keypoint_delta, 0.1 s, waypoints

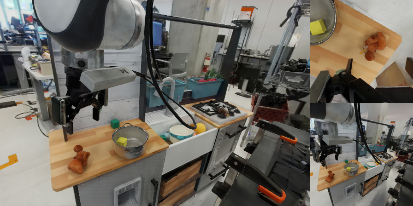R -172 243 354, -8 100 2, -45 -1 -89, 82. Camera 395, 4 40 91, 100 -10 0

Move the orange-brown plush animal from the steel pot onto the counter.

R505497498503499508498500495
